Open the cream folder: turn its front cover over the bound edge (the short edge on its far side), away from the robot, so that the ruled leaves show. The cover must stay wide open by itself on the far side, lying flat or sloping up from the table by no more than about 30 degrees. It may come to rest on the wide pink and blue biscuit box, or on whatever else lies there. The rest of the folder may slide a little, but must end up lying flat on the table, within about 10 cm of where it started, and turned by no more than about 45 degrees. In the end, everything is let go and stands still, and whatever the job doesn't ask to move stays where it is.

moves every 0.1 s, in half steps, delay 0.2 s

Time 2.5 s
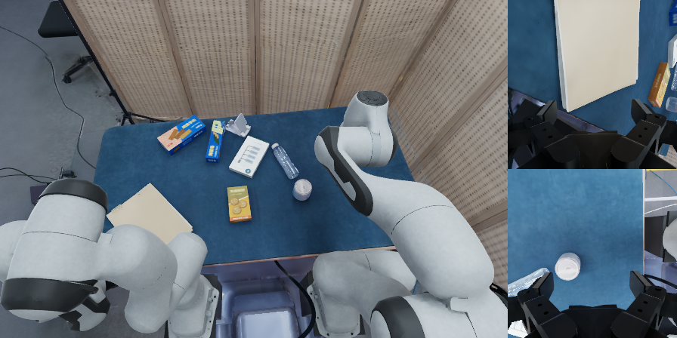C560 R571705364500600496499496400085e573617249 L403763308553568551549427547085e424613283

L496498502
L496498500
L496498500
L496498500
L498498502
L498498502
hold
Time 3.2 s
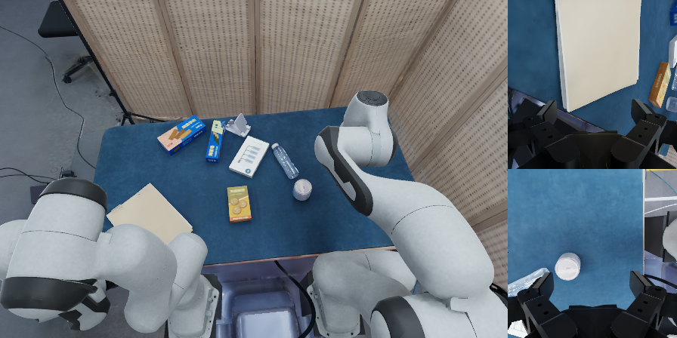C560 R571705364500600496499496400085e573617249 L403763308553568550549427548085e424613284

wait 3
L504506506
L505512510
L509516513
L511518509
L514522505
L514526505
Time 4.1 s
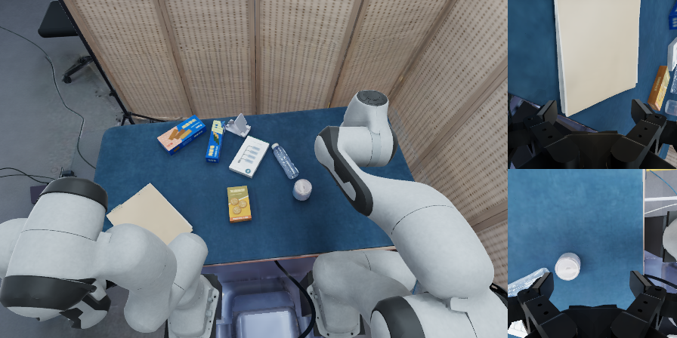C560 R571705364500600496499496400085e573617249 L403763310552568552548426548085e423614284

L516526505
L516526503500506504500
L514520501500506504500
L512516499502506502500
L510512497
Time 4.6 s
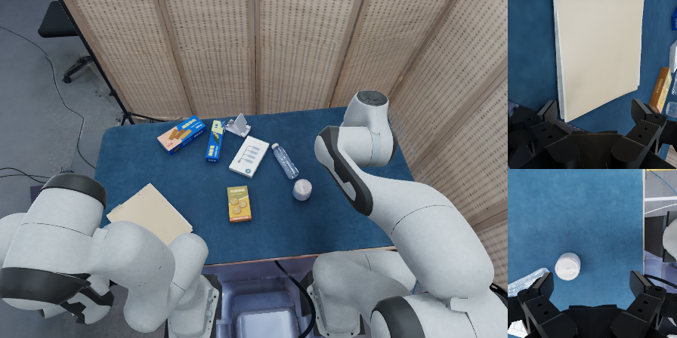C560 R571705364500600496499496400085e573617249 L404766312553568551547427549085e421615287

L508510497
L508510497
L508508499
L506508498
L506506496
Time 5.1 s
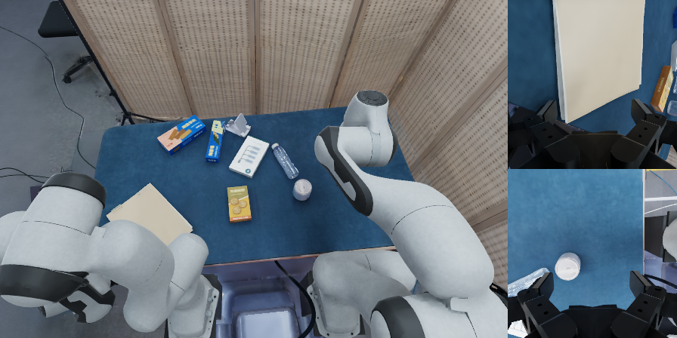C560 R571705364500600496499496400085e573617249 L404766312553568551548427548085e420615287

L502504496
L502502496
hold
hold
hold
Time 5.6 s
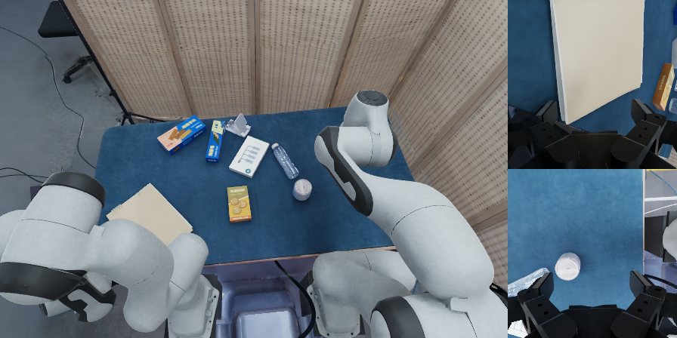C560 R571705364500600496499496400085e573617249 L405767312553568550549427547085e419615288

hold
hold
hold
hold
hold
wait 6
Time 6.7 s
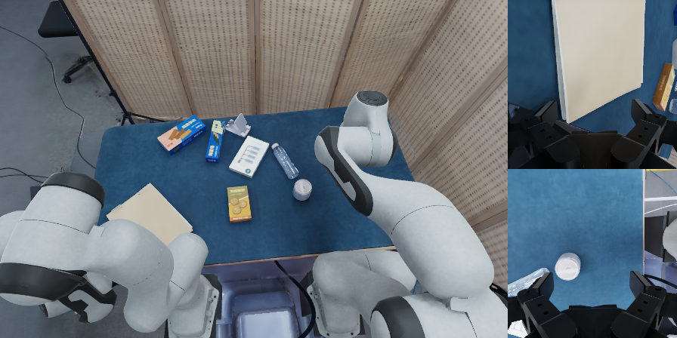C560 R571705364500600496499496400085e573617249 L405767312553568551549427547085e419615288

L504500504
L508500507
L511500511
L515500515
L517500519
L516498523
L514492527
L512488529
L505480535504500498500
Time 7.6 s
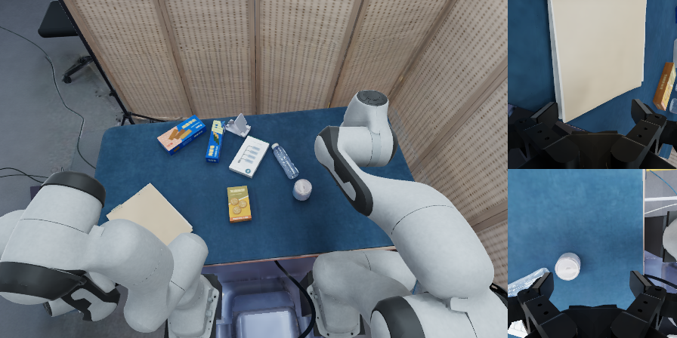C560 R571705364500600496499496400085e573617249 L407768312553568550549427548085e419615288

L499476542506500496500
L490468549515498489500
L484462559524498480500
L465460568524496474500
L449466570522496470500
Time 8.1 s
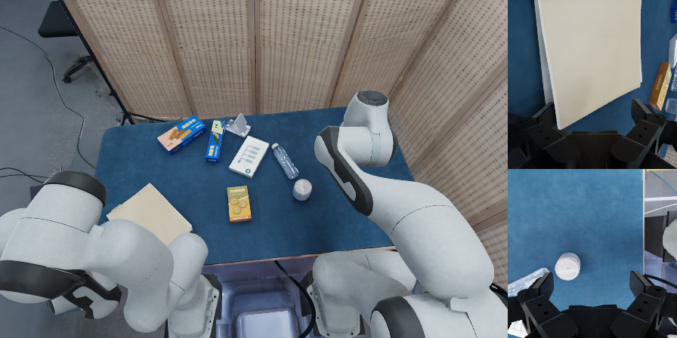C560 R571705364500600496499496400085e573617249 L409767315555565552546424545085e418616289

L432476573512494471500
L424480579504492470500
L432484571500492476500
L432478573492490475500
L434472573488488477500
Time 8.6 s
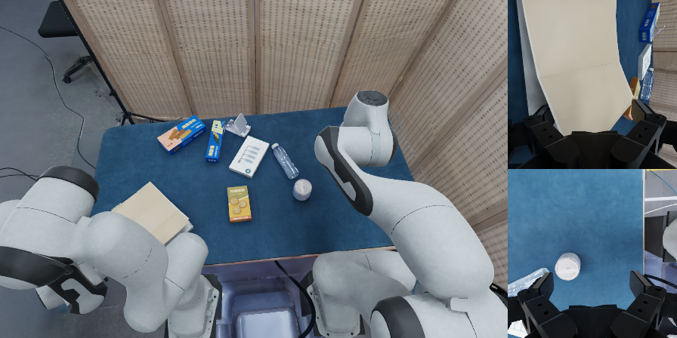C560 R571705364500600496499496400085e573617249 L404763325561551560534414539085e411619294

L436468571486486477500
L449468562487490481500
L449448564482486477500
L447430568476482472500
L455434559482486477500
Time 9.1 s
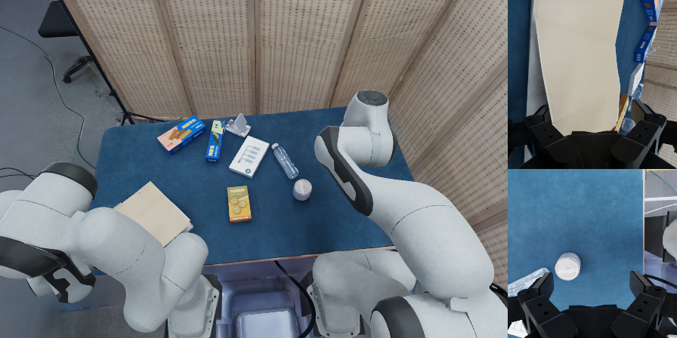C560 R571705364500600496499496400085e573617249 L393761335563548561520414548085e407623299

L466444546489490485500
L482454533497494492500
L488458523498496494500
L490460523
L490460523
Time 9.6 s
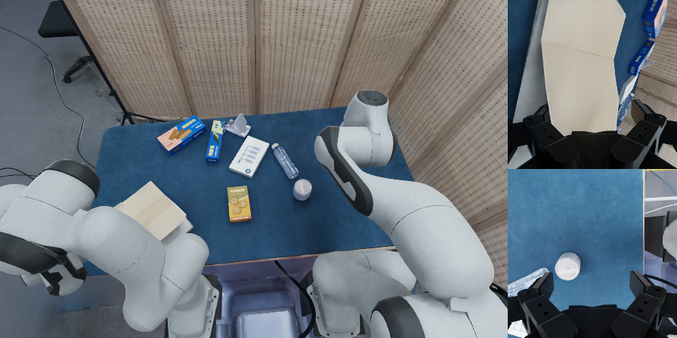C560 R571705364500600496499496400085e573617249 L388758340564548560509418556085e408623300

L491464519
L493472514
L498484506
L500496500
L502504496
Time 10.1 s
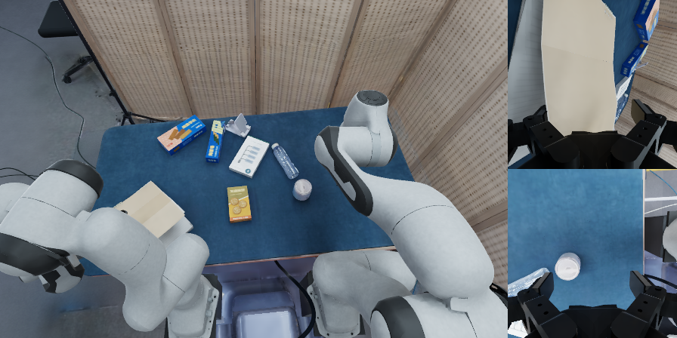C560 R571705364500600496499496400085e573617249 L387753343564547561507418556085e410621299

L504508494
L504508494
L504508496
L504508496
L502506498
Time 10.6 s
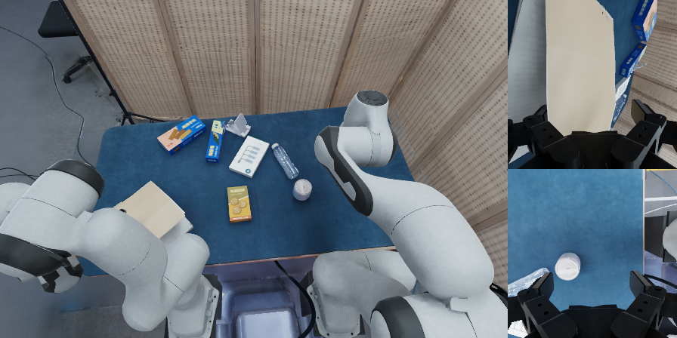C560 R571705364500600496499496400085e573617249 L387752343564547561506418556085e411621299

L500506498
L500506498
L500506498
L498506498
L498504500
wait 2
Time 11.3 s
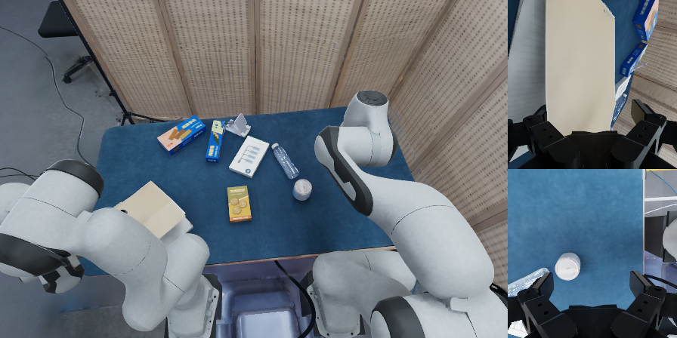C560 R571705364500600496499496400085e573617249 L388752343564547561506418557085e410621299

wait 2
L483486515490494493500
L470472530481486483500
L459460543470478472500
L452452551466474465500
L450448554465472463500
L448446552465472463500
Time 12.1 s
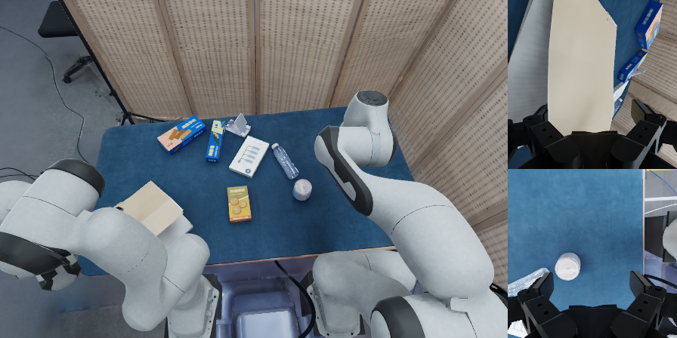C560 R571705364500600496499496400085e573617249 L384751345564548561496423564085e411621299

L446450550465472463500
L444454548465472463500
L442464548465472461500
L440476548463472461500
L436486551463472459500
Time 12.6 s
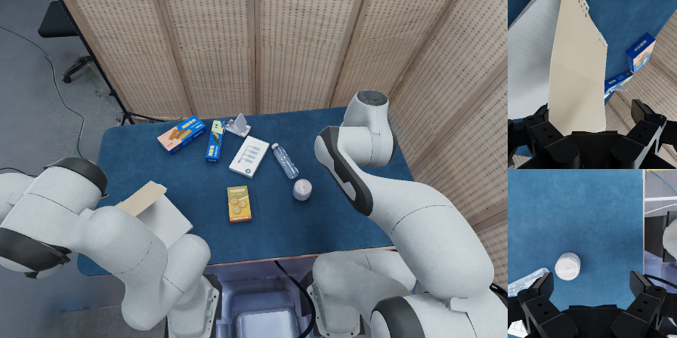C560 R571705364500600496499496400085e573617249 L374742354563548561470443576085e411621301

L432494553463472459500
L432498555463472459500
L432500555463472461500
L436502553463472461500
L440506552463472463500
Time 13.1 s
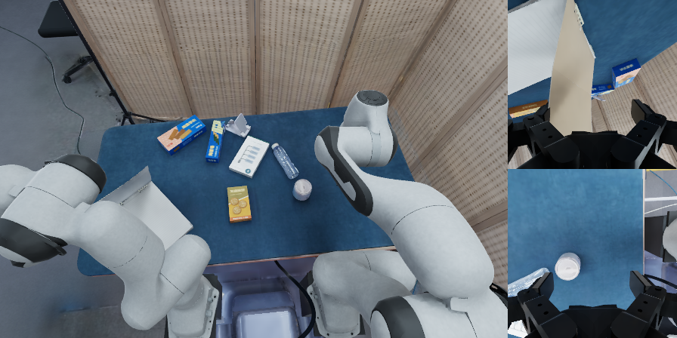C560 R571705364500600496499496400085e573617249 L363740363563548561446470579085e407625306

L444514550461472465500
L448524550461472465500
L450534552461470465500
L448544554460470467500
L450556554460472469500
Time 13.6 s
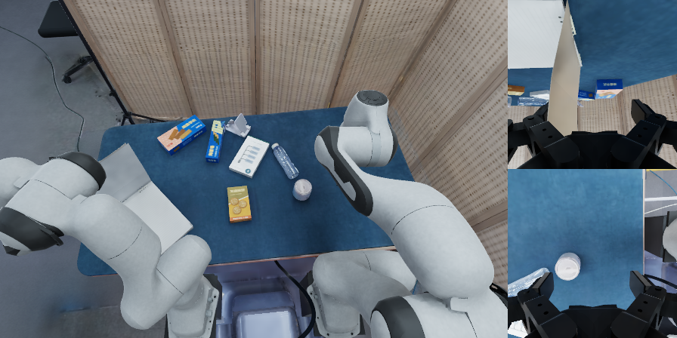C560 R571705364500600496499496400085e573617249 L354743372562550560430501571085e401632312

L448566556462472473500
L456556549469478480500
L459558541473478484500
L459560533473478486500
L456556525475478486500
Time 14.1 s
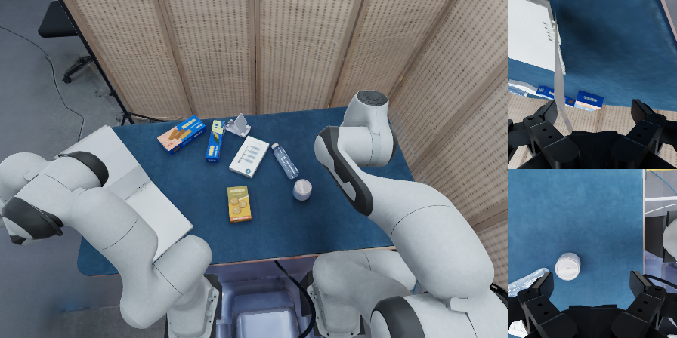C560 R571705364500600496499496400085e573617249 L347755380562553558423527557085e396642320

L456552521475480488500
L450538504483484491500
L445524490488488493500
L436506469494492496500
L430490449498492496500
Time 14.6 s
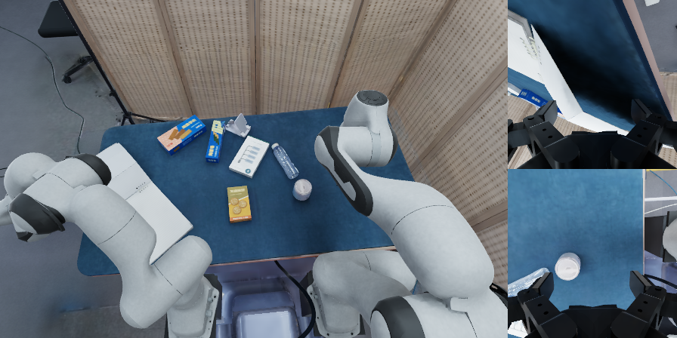C560 R571705364500600496499496400085e573617249 L343765383560557556420539547085e392650324

L435460429500496498500
L446434416502498498500
L466398413504504500500
L486368415508508505500
L499386440506508504500
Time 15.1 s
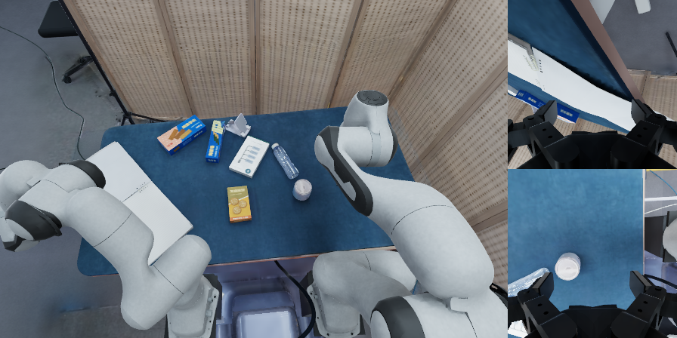C560 R571705364500600496499496400085e573617249 L334766376558558557419539543085e388653322

L507418460
L514454475
L518480479
L518490479
L515488481
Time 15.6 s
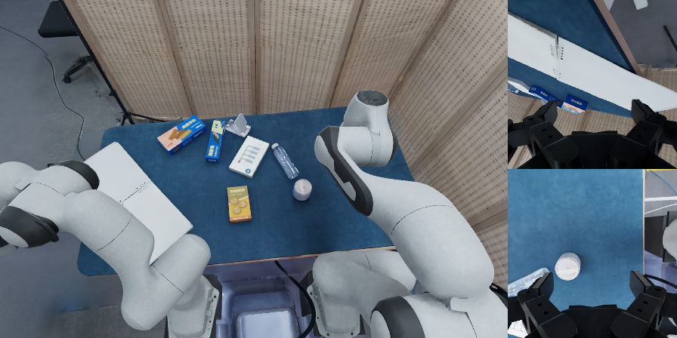C560 R571705364500600496499496400085e573617249 L330751368558558557419535547085e390646316

L511484485
L505482490
L502484494
L500488498
L498496500
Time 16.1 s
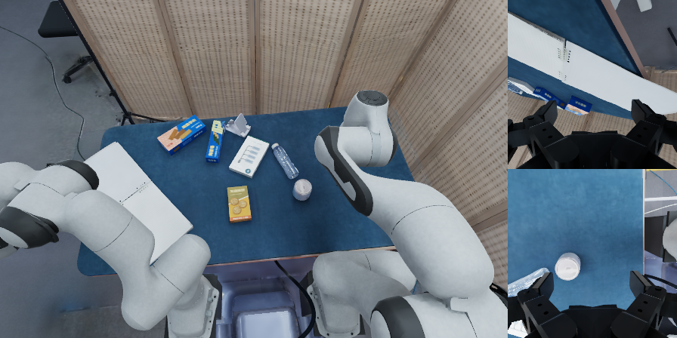C560 R571705364500600496499496400085e573617249 L332750366559558556420536548085e391644316

hold
L498506502
L498506502
L498506502
L496506500
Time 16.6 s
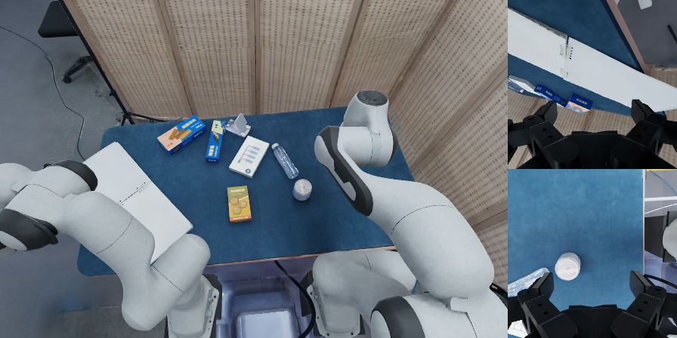C560 R571705364500600496499496400085e573617249 L332749365559557557420536548085e391643314

L496506500
L496506500
L496506500
L496506500
L496504500
L496504500
L496502502
L494500502
L494500502
L494500502
L496500502
L496500502
hold
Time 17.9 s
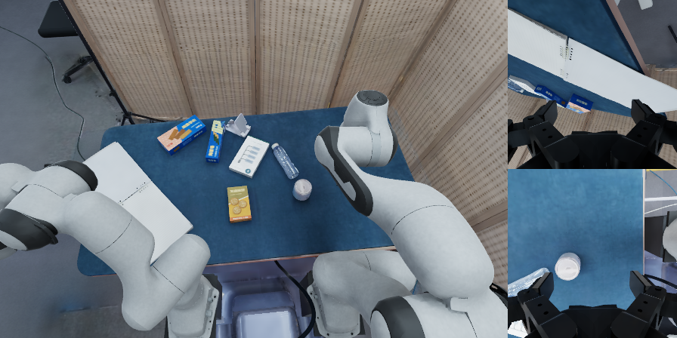C560 R571705364500600496499496400085e573617249 L332749365560557557420536548085e391643315

hold
hold
hold
hold
hold
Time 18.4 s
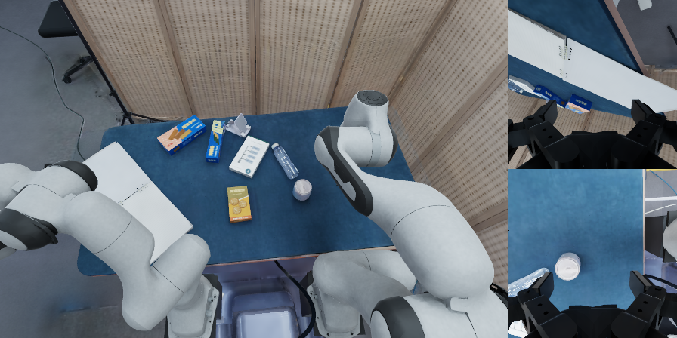C560 R571705364500600496499496400085e573617249 L332749365559557557420536548085e391644315

hold
hold
hold
hold
hold
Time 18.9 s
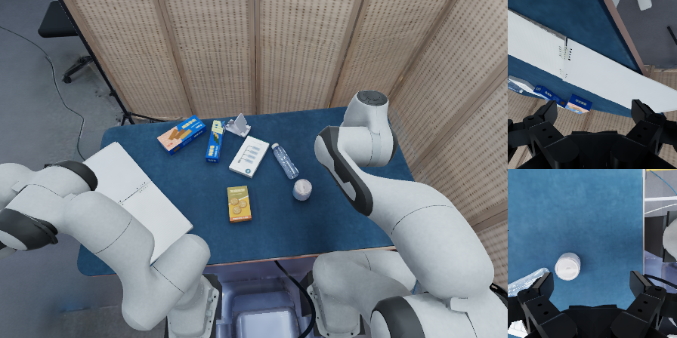C560 R571705364500600496499496400085e573617249 L332749365559557557420536548085e391644315

done
